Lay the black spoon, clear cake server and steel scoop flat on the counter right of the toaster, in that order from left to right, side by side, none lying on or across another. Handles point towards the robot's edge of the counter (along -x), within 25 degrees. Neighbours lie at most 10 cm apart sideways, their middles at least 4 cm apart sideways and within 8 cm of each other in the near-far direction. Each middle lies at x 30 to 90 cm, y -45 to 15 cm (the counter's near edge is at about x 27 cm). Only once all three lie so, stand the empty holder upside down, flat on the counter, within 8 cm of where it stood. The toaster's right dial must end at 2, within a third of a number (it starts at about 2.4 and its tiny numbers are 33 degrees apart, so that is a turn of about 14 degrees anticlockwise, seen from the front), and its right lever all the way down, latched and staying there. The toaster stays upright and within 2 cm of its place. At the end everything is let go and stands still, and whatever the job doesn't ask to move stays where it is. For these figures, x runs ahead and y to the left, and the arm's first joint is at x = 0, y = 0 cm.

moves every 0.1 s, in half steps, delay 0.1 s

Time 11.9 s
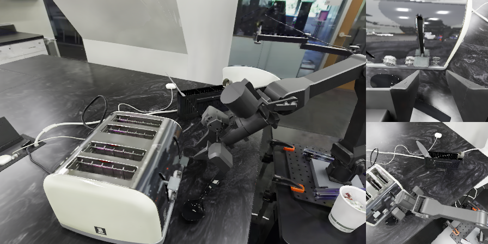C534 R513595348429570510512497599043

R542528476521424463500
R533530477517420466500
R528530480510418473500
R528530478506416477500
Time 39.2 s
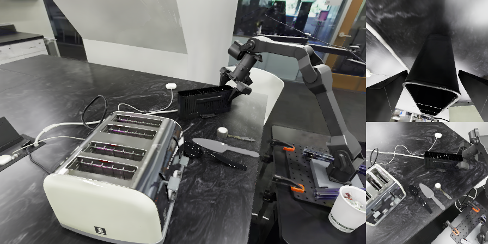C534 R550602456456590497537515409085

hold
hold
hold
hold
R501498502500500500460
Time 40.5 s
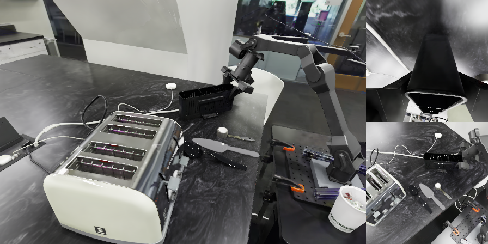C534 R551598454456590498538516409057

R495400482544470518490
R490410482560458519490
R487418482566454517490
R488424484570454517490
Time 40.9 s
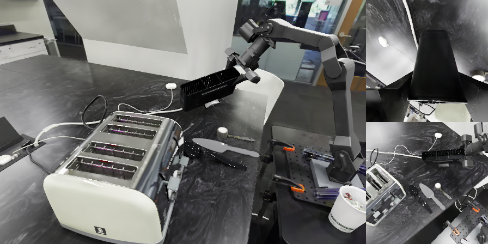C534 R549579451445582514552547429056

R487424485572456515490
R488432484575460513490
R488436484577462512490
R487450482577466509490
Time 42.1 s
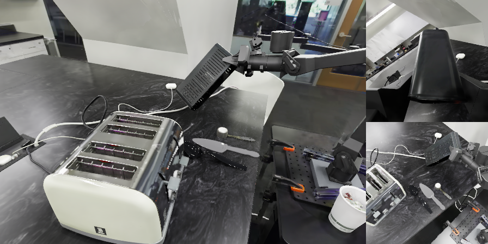C534 R540558439412509546545545577056

R489524481583502510490
R492540486566504507490
R496552488549506507490
R515564487521504495490
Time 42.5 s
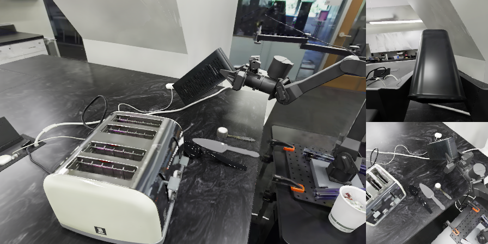C534 R538565435412480543543503590056

R532570483500502483490
R544562479490500475490
R550564477486500470490
R548570478485500469490
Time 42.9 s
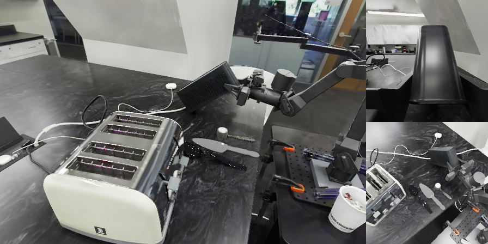C534 R545577432410489543544497590055

R542574480485500469490
R535574487484502470490
R528574488484500470490
R520572491486500473490
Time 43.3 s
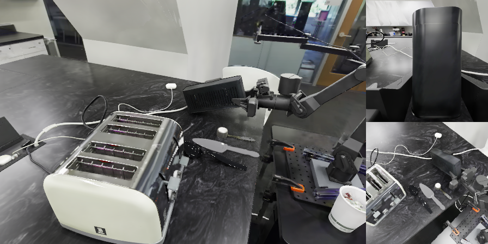C534 R553592428411513543543498590055

R516568491488500476490
R511558495492500481490
R508552497492500486490
R503544498496500491490
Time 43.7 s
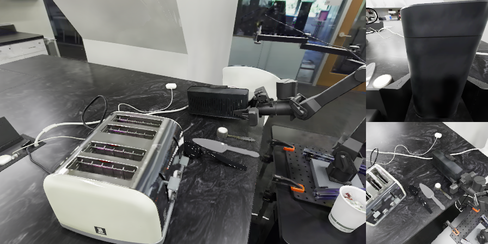C534 R557604426414529542543498590055

R503540500497500492490
R502530499
R500524500
R502514499
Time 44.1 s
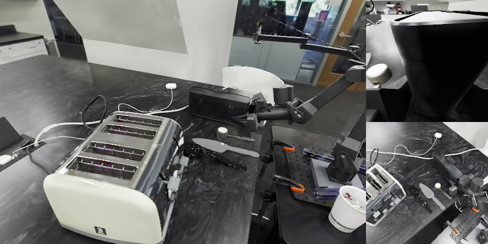C534 R557611426415533541542498591055

R501506502
hold
hold
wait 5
R502502499500500500526
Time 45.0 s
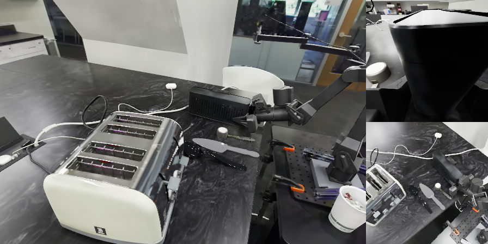C534 R557612426415533541542497591055

R502502499500500500526
R510496493499500498524
R517484493
R535468483498500497500
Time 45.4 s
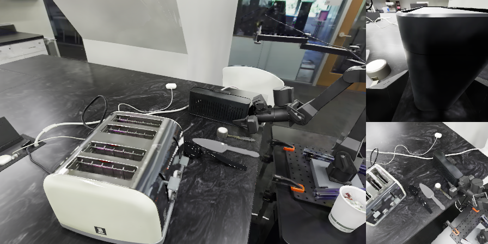C534 R559613425416535541543498590080

R547452477496500491500
R549438475494500485500
R541432478493500483500
R528446485494500487500
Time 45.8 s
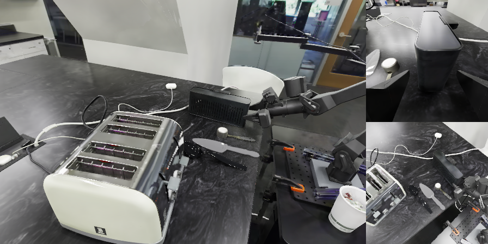C534 R567604421419543540543498590079

R519466492497500492500
R508484497
R502490499
R497494500
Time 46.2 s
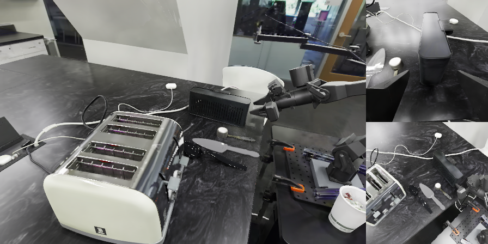C534 R571598419421549538543498590079

R498494501
R500496503
R500496503
hold
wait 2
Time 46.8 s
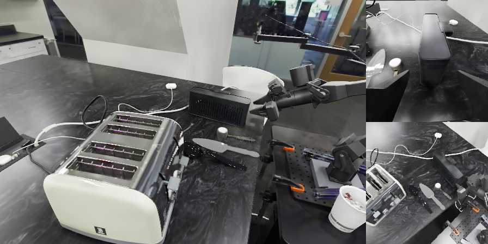C534 R571598420421548539543497590079

hold
hold
hold
hold
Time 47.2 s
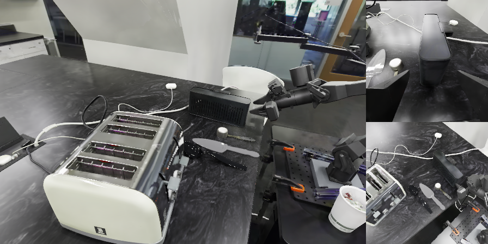C534 R571598420421548538542497591079

hold
hold
hold
hold
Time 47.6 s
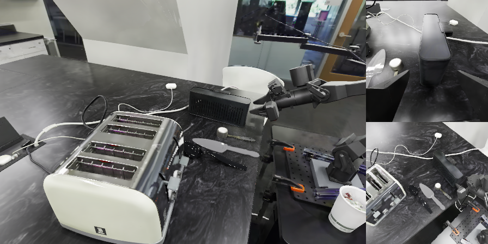C534 R571598420421548538542497591079

hold
hold
hold
hold
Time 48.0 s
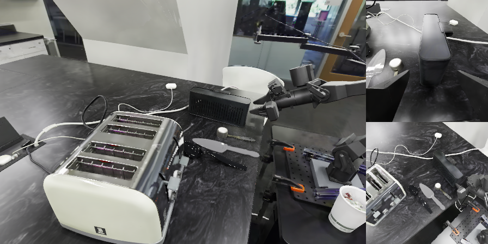C534 R571598420421548538542497591079

done
